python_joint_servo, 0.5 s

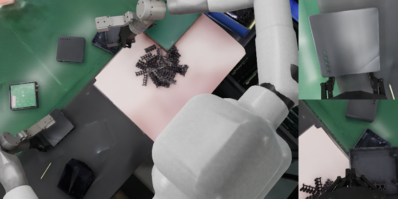R joints 67 50 -92 -90 64 42 12, 478 -141 118, 29 38 -88, 80 -61 0, 2. L joints -57 46 82 -59 -1 3 -65, 457 335 19, -2 -17 -99, -100 9 0, 72. Camera 132 68 1154, 11 -12 -99, -73 -68 0
right.servo_j([1.170, 0.878, -1.602, -1.575, 1.114, 0.740, 0.201])
right.gripper.move(0.002)
left.servo_j([-1.002, 0.806, 1.423, -1.021, -0.013, 0.049, -1.134])
left.gripper.move(0.072)

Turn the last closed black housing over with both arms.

right.servo_j([1.199, 0.893, -1.640, -1.374, 1.034, 0.643, 0.381])
right.gripper.move(0.000)
left.servo_j([-1.086, 0.714, 1.549, -0.944, 0.003, -0.134, -1.143])
